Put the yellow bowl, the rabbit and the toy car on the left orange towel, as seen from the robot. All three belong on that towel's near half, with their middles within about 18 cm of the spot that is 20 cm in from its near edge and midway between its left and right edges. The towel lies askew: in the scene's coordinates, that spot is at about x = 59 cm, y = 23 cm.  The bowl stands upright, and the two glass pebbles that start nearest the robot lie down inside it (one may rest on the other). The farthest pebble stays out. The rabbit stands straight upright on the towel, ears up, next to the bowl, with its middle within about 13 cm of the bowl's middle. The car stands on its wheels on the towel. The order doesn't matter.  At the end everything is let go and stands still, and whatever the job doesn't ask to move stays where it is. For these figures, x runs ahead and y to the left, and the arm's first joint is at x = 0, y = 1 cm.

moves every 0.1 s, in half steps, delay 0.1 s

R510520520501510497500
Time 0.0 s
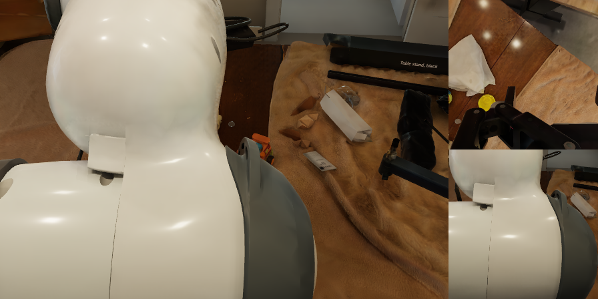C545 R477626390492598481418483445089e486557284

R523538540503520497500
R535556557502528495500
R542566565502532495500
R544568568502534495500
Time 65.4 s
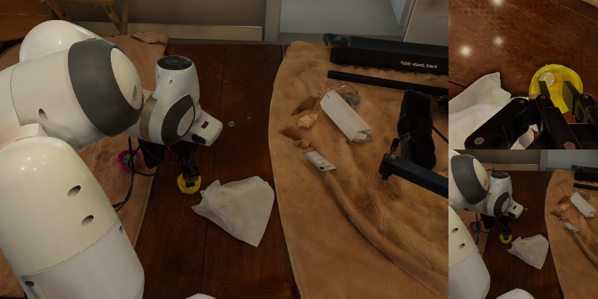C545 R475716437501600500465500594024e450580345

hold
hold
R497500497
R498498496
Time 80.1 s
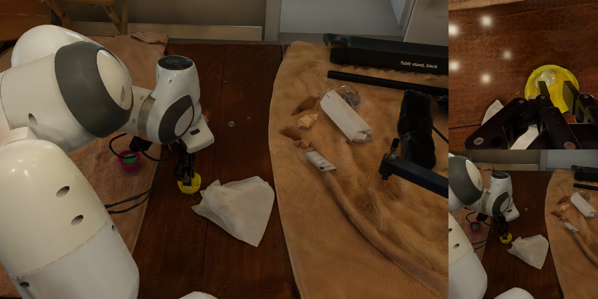C545 R474716439500600501519499598026e447582345

R498474490497500499540
R499478487497500499540
R498482484496500500537
R498484484496500500527
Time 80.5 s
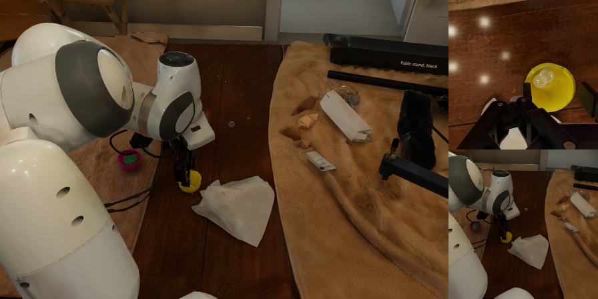C545 R475714440500600502519498598062e447581345

R498484484496500500518
R500484485496500500508
R498484486
R497488488
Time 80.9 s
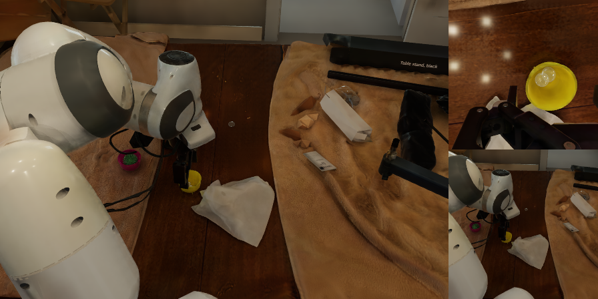C545 R475713439500600501518499598085e448581345

R498494490
R499500492
R501504493
R502504495
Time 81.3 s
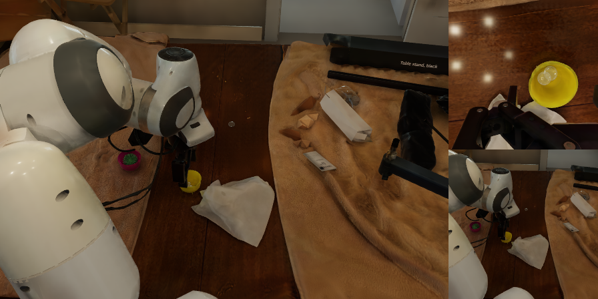C545 R474712438500600500519500598085e448580344

hold
hold
hold
R500500504
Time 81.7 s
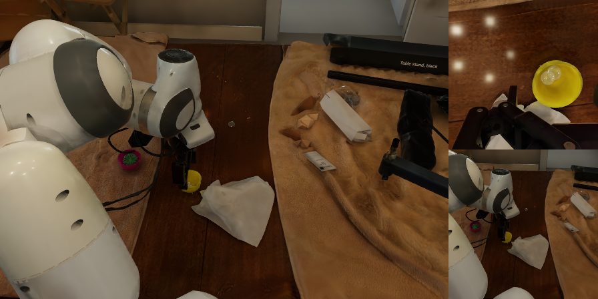C545 R474712437500600499519501598085e448580343

R500500504
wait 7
R502520506
R505540511
R505552511
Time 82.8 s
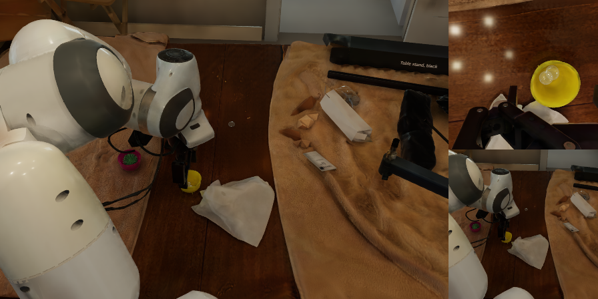C545 R474712438500600500519500598085e448580344

R505560511
R505548513
R504534516
R503520518501498502460
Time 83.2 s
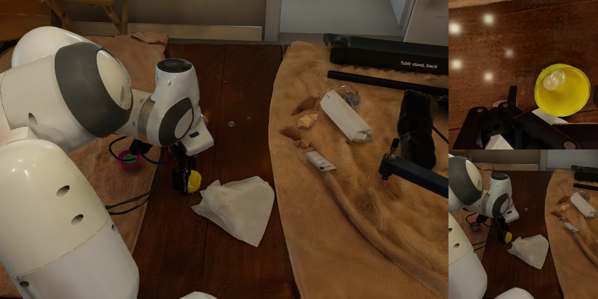C545 R475718437502600499520500598085e447582346

R501512519502498504460
R502510516502498504460
R502508510501498502460
R502506504500498500460
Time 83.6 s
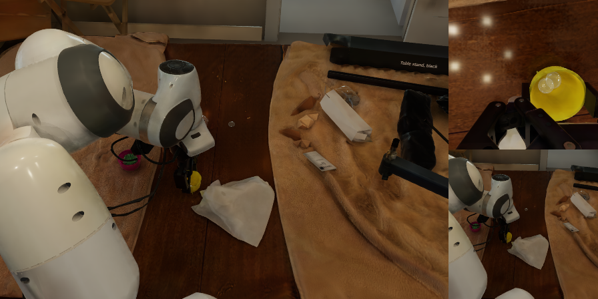C545 R475719439500600500520500598060e447584347

R499506498500498500460
R498506496498498501460
R498506496498500501460
R498506496
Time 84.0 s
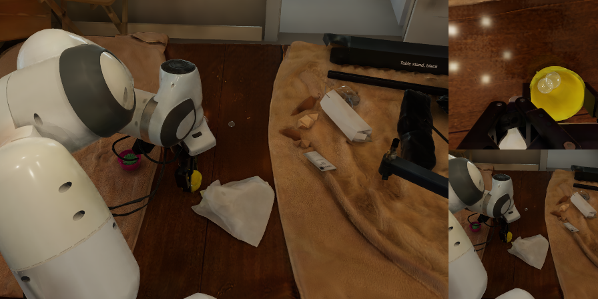C545 R475719440500600501519499598059e447584348

R498506496
R498506496
R498506496
R498476496
R498446496
R498446496
R500450494
R497458488
